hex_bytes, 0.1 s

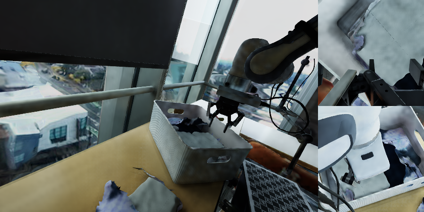R 314 244 566, 0 100 -1, -93 0 38, 57. Camera 408, 9 35 93, 97 -25 0

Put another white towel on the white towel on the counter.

7FE8048068008008005E1
